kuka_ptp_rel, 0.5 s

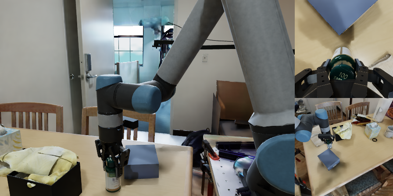R joints -200 -69 128 -149 -90 -263, 470 -30 72, -1 0 -100, -89 45 1, 47. Camera 253 522 443, 18 -96 -22, -98 -19 1

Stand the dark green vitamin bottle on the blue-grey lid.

PTP_REL {A1 -0.39, A2 -9.18, A3 -2.58, A4 11.90, A5 0.00, A6 -0.38}
GRIP(7.2)
